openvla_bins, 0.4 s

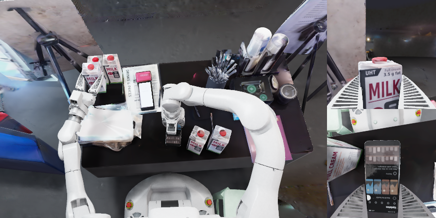R 52 78 1285, 7 36 93, -100 -4 9, 70. L -345 -175 1274, 22 -89 39, 97 21 -8, 83. Camera 1324, -1 -41 -91

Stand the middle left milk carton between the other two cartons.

132 91 130 138 121 125 61 150 144 121 129 130 134 91
